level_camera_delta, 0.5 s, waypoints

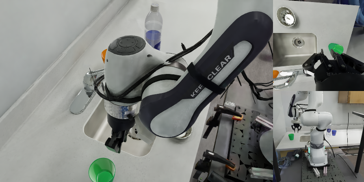R -47 608 296, -8 99 -11, -39 -13 -91, 38. Camera 733, 0 77 63, 100 0 0

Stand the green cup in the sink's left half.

R463512478497501497499
